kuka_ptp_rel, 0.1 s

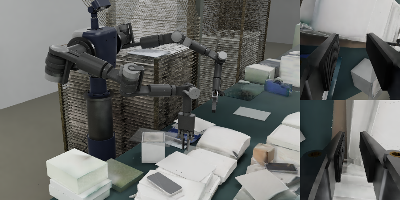R joints -18 92 17 -35 65 84 -49, 588 -137 108, 0 0 -100, 100 -9 0, 18. L joints -11 80 80 -36 144 71 16, 678 197 215, 6 -70 -71, 5 -71 70, 32. Camera 943 -1677 951, -32 88 -34, 94 34 0

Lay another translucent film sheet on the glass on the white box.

R: GRIP(19.3)
L: GRIP(33.4)
